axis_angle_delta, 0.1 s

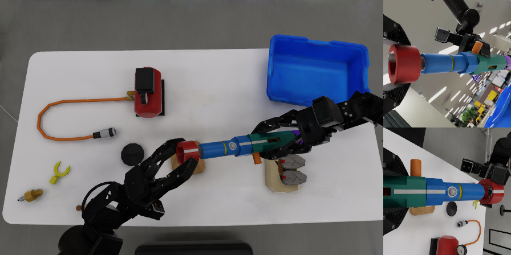R 439 -163 202, -16 78 -61, 98 19 0, 46. L 407 12 276, 54 -78 30, 80 36 -48, 56. Camera 302 -1 849, 27 1 -96, 0 -100 -1

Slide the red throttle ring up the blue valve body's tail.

right position: 0.0 0.0 0.0; gripper: 3.5
left position: 0.2 -0.8 0.1; rotation: -0.05 -0.59 -0.80 1.4; gripper: 4.5
